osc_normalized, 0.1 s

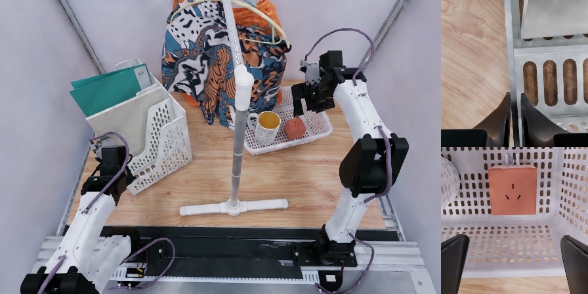R 452 -277 170, 46 13 -88, 26 -97 -1, 76. L 223 367 93, 55 42 -72, 56 -83 -5, 4. Camera -111 12 858, 51 2 -86, 2 -100 -1

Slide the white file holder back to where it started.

[0.000, 0.000, 0.000, 0.000, 0.000, 0.000, -0.83, 0.000, 0.073, 0.005, 0.008, -0.015, -0.039, 1.00]
